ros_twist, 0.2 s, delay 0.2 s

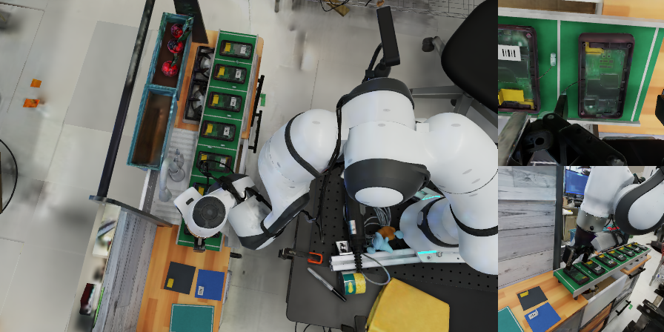R 616 117 117, 16 3 -99, -12 99 1, 87. Camera 455 201 1291, 5 -24 -97, -98 -19 0

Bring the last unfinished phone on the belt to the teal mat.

twist: {linear: {x: -0.002, y: 0.000, z: 0.004}, angular: {x: 0.00, y: 0.00, z: 0.00}}
gripper: {position: 0.087}
